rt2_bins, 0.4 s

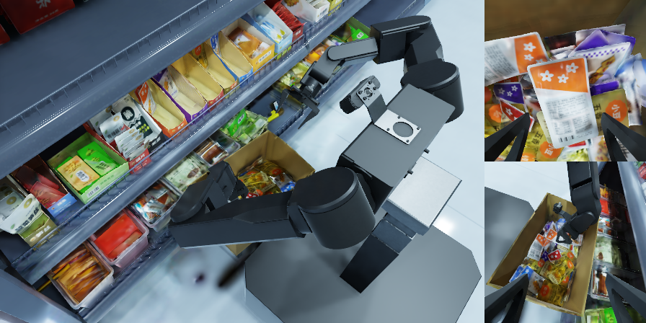R 325 -116 552, 3 81 -58, 94 17 28, 83. L 345 125 283, -31 -3 -95, 29 95 -13, 75. Camera -86 559 1455, 38 -42 -83, -74 -67 0

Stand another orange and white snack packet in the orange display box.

0 128 128 128 128 128 128 40 124 131 126 134 129 169 61
